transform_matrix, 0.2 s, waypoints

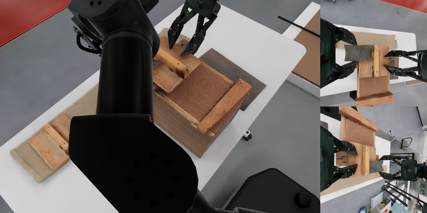R 551 -24 246, 3 68 -74, 100 2 6, 38. L 586 111 246, 6 -31 -95, -100 -2 -6, 64. Camera 234 389 780, 36 -38 -85, -73 -68 0
right matrix: -0.053 0.998 0.033 0.551 0.736 0.017 0.676 -0.024 0.675 0.060 -0.736 0.246; gripper: 0.038
left matrix: 0.000 -0.998 0.059 0.586 -0.951 -0.018 -0.309 0.111 0.309 -0.056 -0.949 0.246; gripper: 0.064

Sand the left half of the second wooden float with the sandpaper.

right matrix: -0.047 0.998 0.030 0.550 0.740 0.015 0.672 -0.025 0.671 0.054 -0.740 0.244
left matrix: -0.006 -0.998 0.058 0.553 -0.962 -0.011 -0.274 0.110 0.274 -0.058 -0.960 0.247; gripper: 0.053
